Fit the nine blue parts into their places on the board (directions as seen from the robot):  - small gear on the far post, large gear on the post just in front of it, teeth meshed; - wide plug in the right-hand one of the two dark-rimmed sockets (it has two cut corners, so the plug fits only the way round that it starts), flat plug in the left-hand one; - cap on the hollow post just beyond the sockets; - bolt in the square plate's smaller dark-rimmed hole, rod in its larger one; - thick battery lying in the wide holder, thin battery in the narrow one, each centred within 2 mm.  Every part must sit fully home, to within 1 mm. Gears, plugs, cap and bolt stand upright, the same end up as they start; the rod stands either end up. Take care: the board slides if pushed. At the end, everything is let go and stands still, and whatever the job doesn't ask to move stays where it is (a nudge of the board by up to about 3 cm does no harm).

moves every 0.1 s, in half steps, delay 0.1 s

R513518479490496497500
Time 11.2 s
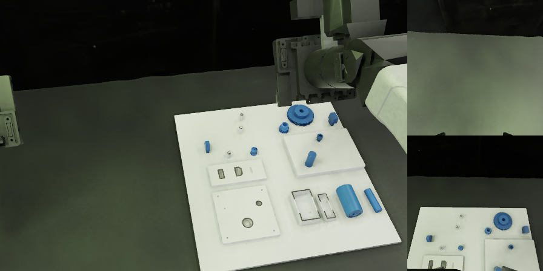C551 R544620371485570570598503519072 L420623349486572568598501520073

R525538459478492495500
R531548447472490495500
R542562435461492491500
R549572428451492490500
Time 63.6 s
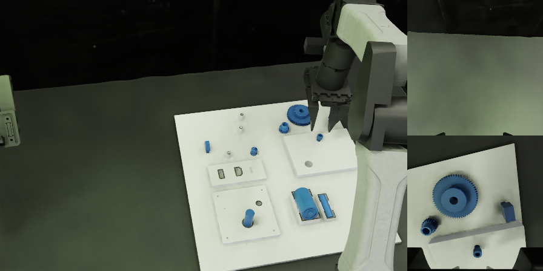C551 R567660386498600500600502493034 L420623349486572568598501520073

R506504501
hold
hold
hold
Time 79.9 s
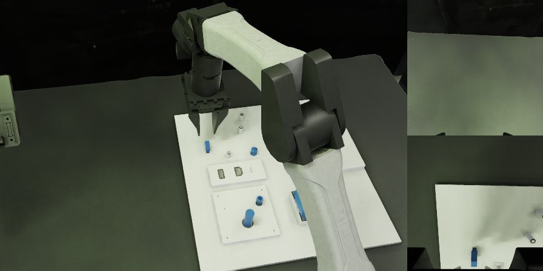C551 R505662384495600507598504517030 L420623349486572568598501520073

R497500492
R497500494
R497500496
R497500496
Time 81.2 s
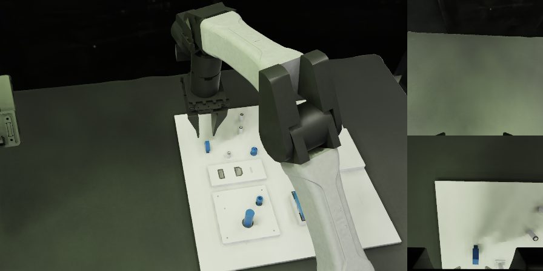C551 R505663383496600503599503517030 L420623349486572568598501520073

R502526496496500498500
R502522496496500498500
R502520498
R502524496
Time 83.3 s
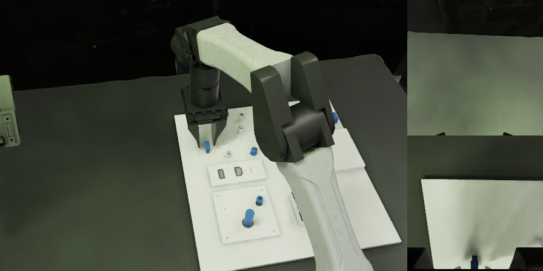C551 R506669382498600500599502517030 L420623349486572568598501520073

R502498498498498498470
R502498500500500498483
R502498500500500498494
R502498500500500498494
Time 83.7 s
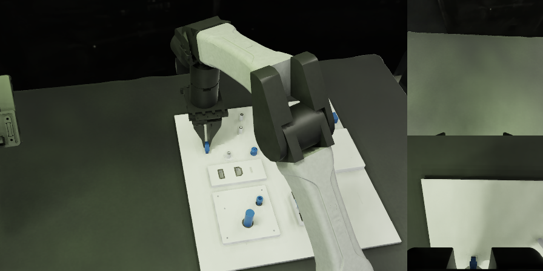C551 R505669382498600500599502517007 L420623349486572568598501520073

R500498500500500500494
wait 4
R500484502502500502494
R498472504505500505494
R497450506511500507494
R497432508515500508494
R478412528524498519494
R460396545533496528494
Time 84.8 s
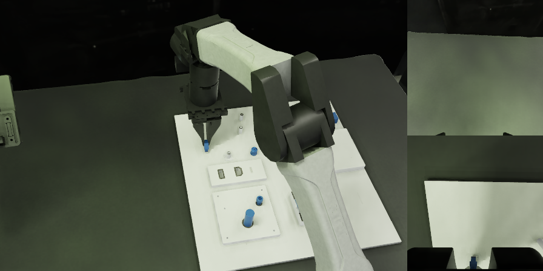C551 R505667383497600502599503517007 L420623349486572568598501520073

R475404519530496536494
R498422484525496539494
R520452450519496541494
R527476447517494542494
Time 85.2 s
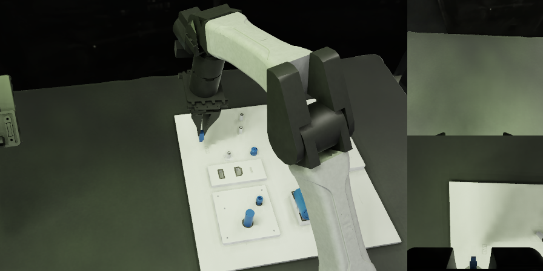C551 R503660380485599508597513518007 L420623349486572568598501520073

R528496465518498536494
R522504483519498529494
R515504492517498522494
R513498496518498518494
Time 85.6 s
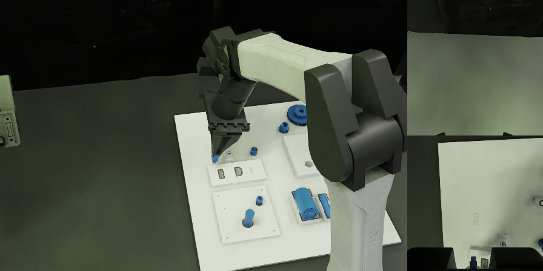C551 R510663368474596507595525517007 L420623349486572568598501520073

R510490501516498516494
R510490503515498512494
R505490505513498510494
R506494501509498507494
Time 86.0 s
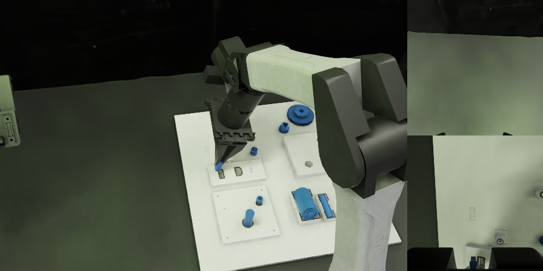C551 R511665367471595508595527517007 L420623349486572568598501520073

R508496497507498507494
R508496497507498507494
R510498497507500507494
R510498497507500507494
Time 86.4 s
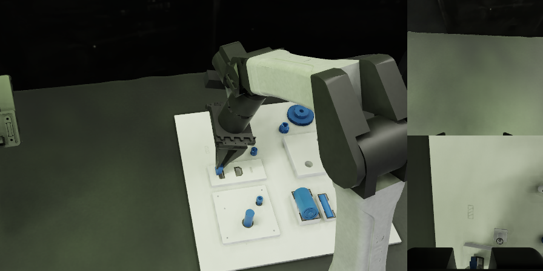C551 R512667365471596507595527516007 L420623349486572568598501520073

R510494501507500507494
R508494501507500505494
R508494501507498505494
R508494501508498503494
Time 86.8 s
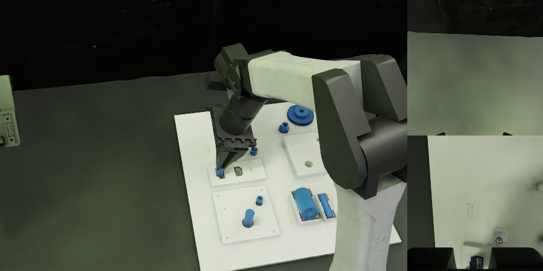C551 R512667365470595507595528516007 L420623349486572568598501520073

R508494501508500503494
R508494501507500505494
R508494501506500503494
R508494501
R501494504
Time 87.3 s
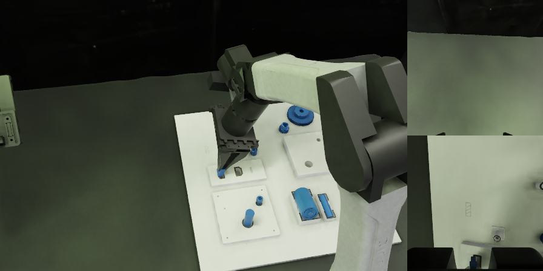C551 R513667365469595509594529517007 L420623349486572568598501520073

R500492504
R498492504
R498494504
hold
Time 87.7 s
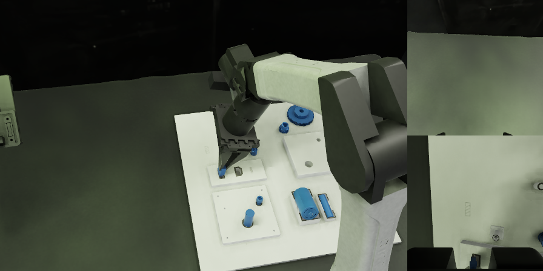C551 R513666365469595510594529517007 L420623349486572568598501520073

hold
hold
R500508500510502501494
R500518500518504502494
R500522498514504500494
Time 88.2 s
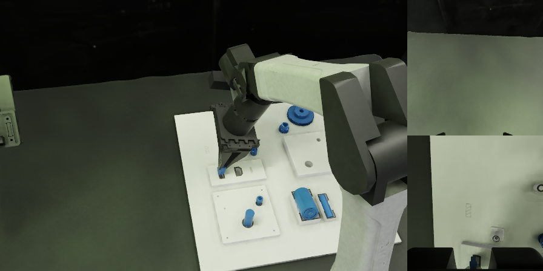C551 R513667365468594512594530518007 L420623349486572568598501520073

R501520504506504497494
R499516506502504496494
R499512508502504496494
R511516495499504492494
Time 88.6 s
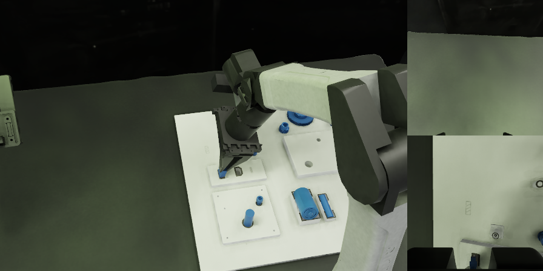C551 R513667364466593516593530519007 L420623349486572568598501520073

R522520483496504487494
R531524474490506485494
R539526464486506482494
R553530450479508473494
R568534436472510462494
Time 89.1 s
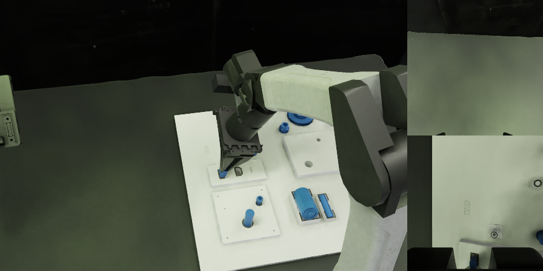C551 R514667364467593517594530519007 L420623349486572568598501520073

R562530437469508454494
R558526439467506443494
R553524450467504438494
R545524459468504436494
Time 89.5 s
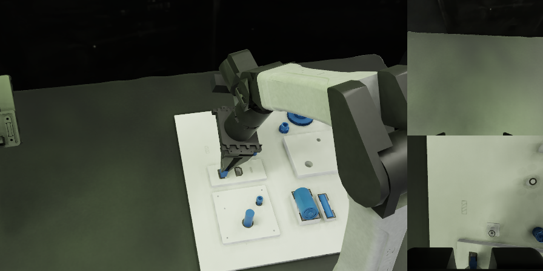C551 R514667364476596516596521517007 L420623349486572568598501520073

R534526472474504448494
R525524479479502459494
R518524484484502468494
R511522491487502474494
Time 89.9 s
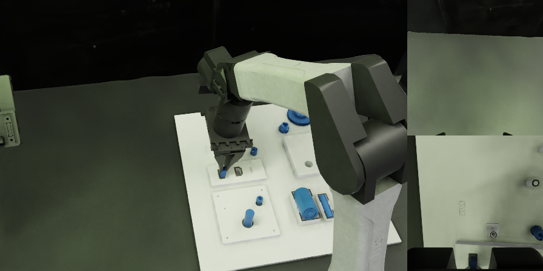C551 R513667364489599512598509517007 L420623349486572568598501520073

R507520495491502479494
R504516499492502483494
R502516500496502485494
R498518504497504490494
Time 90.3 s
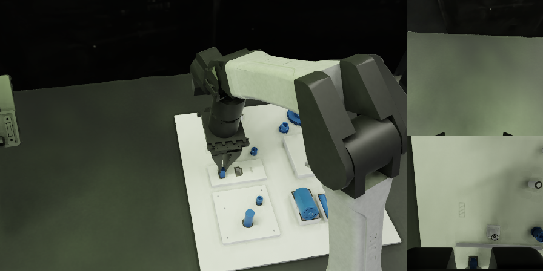C551 R513668364493599510598505518007 L420623349486572568598501520073

R500524502495504489494
R502528498493504489494
R502528498493502489494
R502524498495502489494
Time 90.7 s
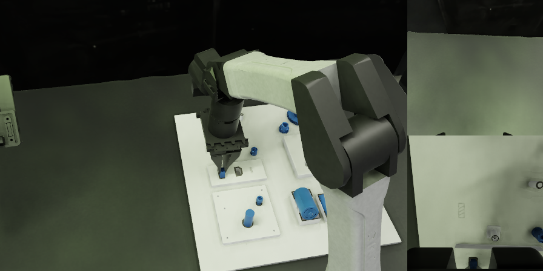C551 R513669364494599510598505518007 L420623349486572568598501520073

R502524498495502489494
R502524498495502489494
R502524498495502491494
R502524498495502491494
R502524498495502491494
R502522498497502494494
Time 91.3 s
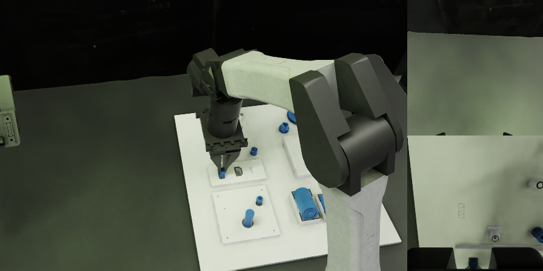C551 R513669365495599509598503517007 L420623349486572568598501520073

R504520497497502494494
R504516497497502496494
R504516497
R504516497
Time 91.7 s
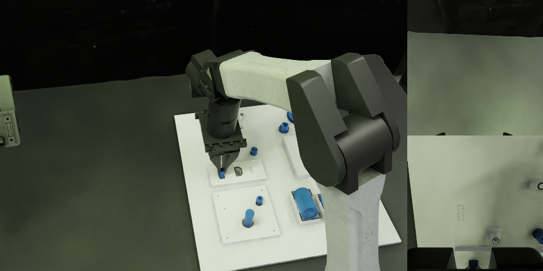C551 R513670365496599510599502517007 L420623349486572568598501520073

R502506498498500498525
R500498500500500500525
R500488500500500500523
R498474500
R500450502502490502500
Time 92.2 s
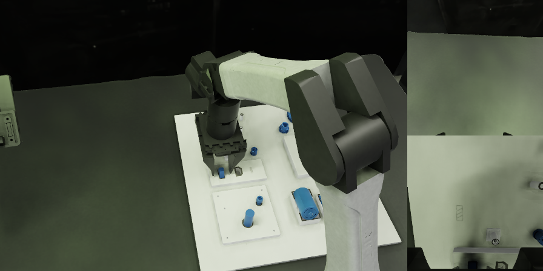C551 R513670365497600509599502517033 L420623349486572568598501520073

R501426504504482500500
R517424526512478503500
R535430545517476506500
R547438556523478507500
